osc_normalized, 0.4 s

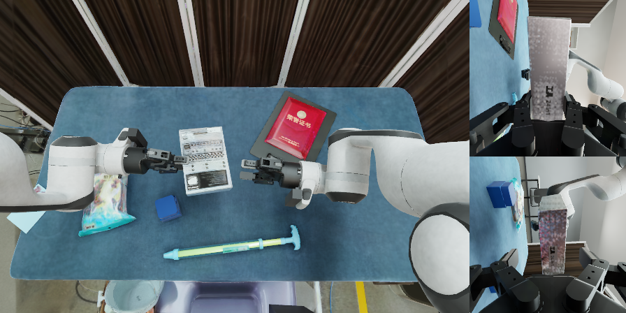R 461 -41 159, 6 100 2, 1 -2 100, 85. L 467 123 173, -2 -100 0, 0 0 100, 39. Camera 223 -23 831, 38 1 -92, 5 -100 1

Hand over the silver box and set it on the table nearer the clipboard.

[0.001, 0.004, -0.003, 0.002, 0.006, 0.007, -1.00, 0.000, 0.000, 0.000, 0.000, 0.000, 0.000, 1.00]
